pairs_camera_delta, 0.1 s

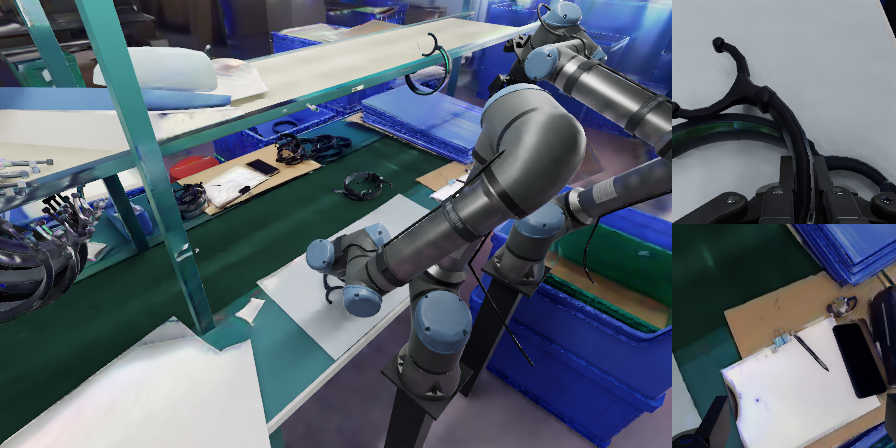R 555 -415 1191, -11 39 92, 97 -16 18, 87. L 117 157 1075, 51 27 82, 63 53 -57, 12. Camera 842, 0 -78 -63

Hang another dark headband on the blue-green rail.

R: position x=+0 y=+0 z=+0 | L: position x=+1 y=-3 z=-3 rotation rx=-0.1 ry=+0.1 rz=+0.0 grip=-12
